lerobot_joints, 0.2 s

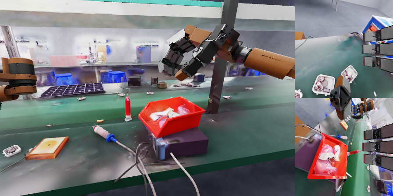R joints 38 52 -7 -98 18 18 119, 515 -93 279, -23 47 -85, -97 -3 24, 69, tips -133 -46 136, -172 -125 131, -147 -153 129, -123 -179 116. L joints -61 82 -112 82 -87 -109 105, 460 639 67, -45 -23 -86, -69 70 17, 68, tips -131 55 133, -162 133 129, -137 160 128, -111 184 116. Torso joints 205. Base. Camera 72 1 364, 94 0 -35, 0 -100 0
{"right_j1.pos": 38.5, "right_j2.pos": 51.7, "right_j3.pos": -7.0, "right_j4.pos": -97.9, "right_j5.pos": 18.1, "right_j6.pos": 17.7, "right_j7.pos": 119.5, "right_grip.pos": 60, "right_thumb_x.pos": -133.5, "right_thumb_y.pos": -46.4, "right_thumb_z.pos": 136.5, "right_index_x.pos": -171.9, "right_index_y.pos": -124.9, "right_index_z.pos": 131.3, "right_middle_x.pos": -147.3, "right_middle_y.pos": -153.0, "right_middle_z.pos": 129.3, "right_ring_x.pos": -123.2, "right_ring_y.pos": -178.8, "right_ring_z.pos": 116.2, "left_j1.pos": -61.1, "left_j2.pos": 81.6, "left_j3.pos": -112.2, "left_j4.pos": 82.2, "left_j5.pos": -86.6, "left_j6.pos": -109.4, "left_j7.pos": 104.9, "left_grip.pos": 57, "left_thumb_x.pos": -131.4, "left_thumb_y.pos": 54.6, "left_thumb_z.pos": 133.2, "left_index_x.pos": -162.2, "left_index_y.pos": 132.7, "left_index_z.pos": 128.5, "left_middle_x.pos": -136.5, "left_middle_y.pos": 159.6, "left_middle_z.pos": 127.7, "left_ring_x.pos": -110.7, "left_ring_y.pos": 183.9, "left_ring_z.pos": 116.0, "t1.pos": 204.6, "forward.pos": 0.0, "left.pos": 0.0, "turn_left.pos": 0.0}

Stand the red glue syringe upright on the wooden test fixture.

{"right_j1.pos": 38.5, "right_j2.pos": 51.7, "right_j3.pos": -7.0, "right_j4.pos": -97.9, "right_j5.pos": 18.1, "right_j6.pos": 17.7, "right_j7.pos": 119.5, "right_grip.pos": 60, "right_thumb_x.pos": -133.7, "right_thumb_y.pos": -46.4, "right_thumb_z.pos": 136.4, "right_index_x.pos": -172.2, "right_index_y.pos": -125.2, "right_index_z.pos": 131.2, "right_middle_x.pos": -147.8, "right_middle_y.pos": -153.4, "right_middle_z.pos": 129.2, "right_ring_x.pos": -123.3, "right_ring_y.pos": -178.9, "right_ring_z.pos": 116.2, "left_j1.pos": -61.7, "left_j2.pos": 81.8, "left_j3.pos": -112.2, "left_j4.pos": 81.5, "left_j5.pos": -86.6, "left_j6.pos": -109.5, "left_j7.pos": 105.9, "left_grip.pos": 56, "left_thumb_x.pos": -131.4, "left_thumb_y.pos": 54.6, "left_thumb_z.pos": 133.2, "left_index_x.pos": -162.6, "left_index_y.pos": 133.1, "left_index_z.pos": 128.5, "left_middle_x.pos": -136.6, "left_middle_y.pos": 159.6, "left_middle_z.pos": 127.7, "left_ring_x.pos": -111.2, "left_ring_y.pos": 184.5, "left_ring_z.pos": 115.8, "t1.pos": 204.6, "forward.pos": 0.0, "left.pos": 0.0, "turn_left.pos": 0.0}
